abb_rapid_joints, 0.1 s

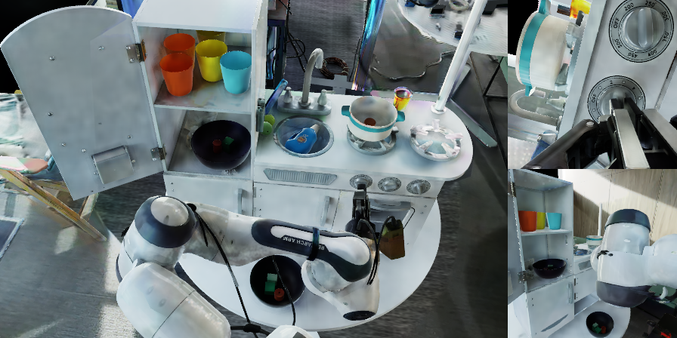R joints 65 75 -69 -150 -165 91 140, 583 -161 399, 100 1 8, 8 -25 -96, 9. Camera -204 -18 1320, 65 12 -75, 19 -98 1
MoveAbsJ [64.6,74.9,-69.3,-150.3,-164.6,91.2,139.5], vmax, fine, tool0;
g_MoveTo 9.3;

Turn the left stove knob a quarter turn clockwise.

MoveAbsJ [63.4,72.9,-68.8,-150.4,-165.2,88.6,151.8], vmax, fine, tool0;
g_MoveTo 2.6;
